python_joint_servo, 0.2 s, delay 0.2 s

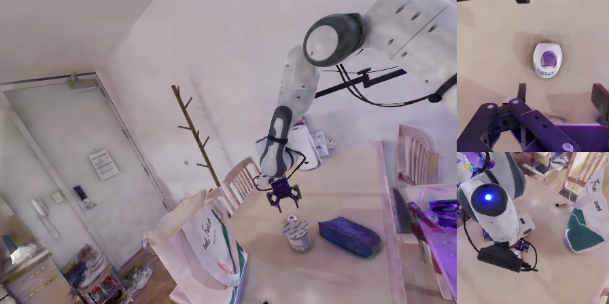R joints -20 32 3 -119 -1 150 -127, 555 -171 85, -1 2 -100, -94 -34 0, 72. Camera 224 536 613, 57 -79 -23, -79 -47 -39
arm.servo_j([-0.350, 0.557, 0.045, -2.069, -0.018, 2.615, -2.209])
arm.gripper.move(0.072)

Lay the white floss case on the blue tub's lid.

arm.servo_j([-0.355, 0.584, 0.043, -2.041, -0.045, 2.628, -2.216])
